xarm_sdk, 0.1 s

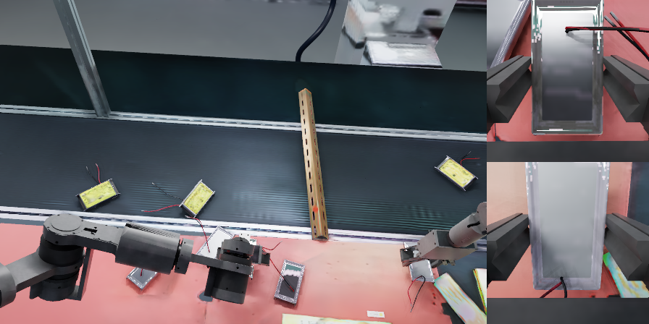R 471 -474 40, 19 0 -98, 1 -100 0, 58. L 448 -9 41, 39 -2 -92, -5 -100 0, 58. Camera -18 -23 998, 64 3 -77, 7 -100 2
right.set_servo_cartesian([470.8, -474.1, 39.9, 179.9, -11.1, 0.6])
right.set_gripper_position(665)
left.set_servo_cartesian([448.0, -8.5, 40.7, 180.0, -23.1, -2.8])
left.set_gripper_position(667)

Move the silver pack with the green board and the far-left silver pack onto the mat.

right.set_servo_cartesian([469.0, -474.1, 27.7, 180.0, -10.7, 0.5])
right.set_gripper_position(511)
left.set_servo_cartesian([446.7, -11.3, 30.6, 179.9, -22.2, -2.9])
left.set_gripper_position(513)
